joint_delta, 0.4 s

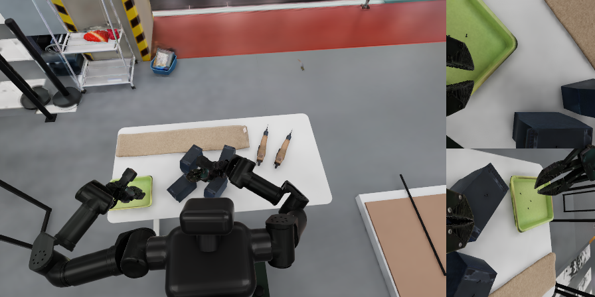R joints -39 -28 54 -110 -26 48 31, 419 116 130, 14 79 -60, 99 -17 1, 0. L joints 30 75 21 -126 48 54 -26, 365 355 100, 33 -31 -89, -69 -72 0, 16. Camera -157 -48 1408, 50 -2 -87, -6 -100 -2

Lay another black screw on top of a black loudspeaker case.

R500500501502500503501500 L552432557552466502495501
